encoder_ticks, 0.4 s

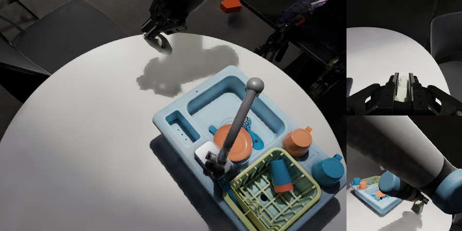R joints -223 -67 99 4 67 165, 611 -260 177, 81 -22 -55, -27 -96 -1, 17. Camera 925 178 753, -30 -34 -89, -75 67 0
-494,1290,3173,2098,2808,3921,17

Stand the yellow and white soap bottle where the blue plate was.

-587,1395,3453,1445,2656,4124,0
